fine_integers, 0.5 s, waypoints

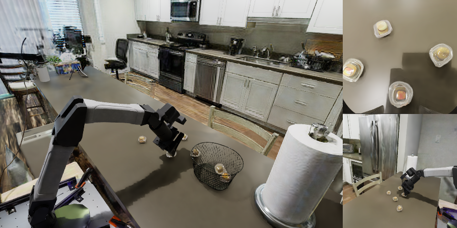R 491 -67 39, 56 6 -82, 10 -100 0, 59. Camera 74 -534 578, 59 65 -48, 75 -66 3
49124,-6656,3861,-29667,-1470,-9238,5852

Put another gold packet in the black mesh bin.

51410,-6457,1889,-29581,-1410,-9556,5812
